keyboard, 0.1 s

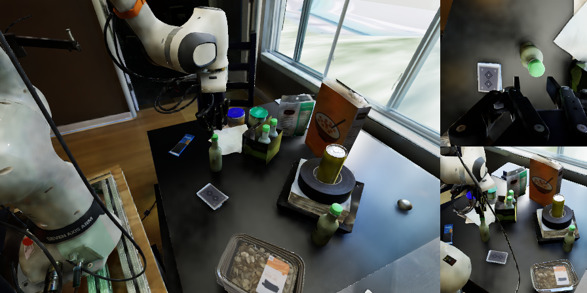R -28 428 584, -1 100 -3, 64 3 76, 41. Camera 627, -1 65 76, 100 2 0

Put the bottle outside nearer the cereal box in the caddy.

> f1
